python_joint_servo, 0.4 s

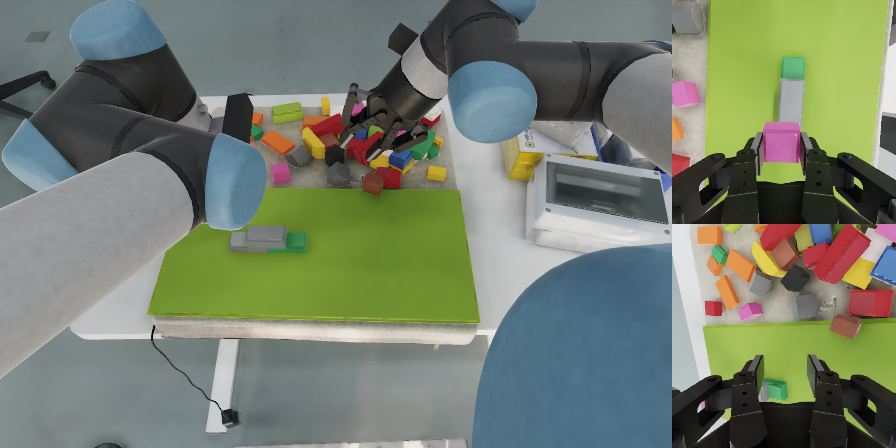R joints -184 -79 103 -117 -59 5, 569 -31 145, 9 51 -86, -12 -85 -51, 39. L joints -202 -90 115 -120 -98 67, 481 163 117, 4 -17 -98, -100 -2 -3, 30. Camera 86 -6 625, 57 2 -82, 0 -100 -3
right.servo_j([-3.214, -1.380, 1.792, -2.041, -1.036, 0.095])
right.gripper.move(0.039)
left.servo_j([-3.520, -1.573, 2.002, -2.098, -1.716, 1.162])
left.gripper.move(0.030)

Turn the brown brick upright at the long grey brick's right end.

right.servo_j([-2.996, -1.363, 1.824, -2.276, -1.568, 0.439])
left.servo_j([-3.573, -1.533, 2.035, -2.077, -1.571, 1.181])
left.gripper.move(0.000)
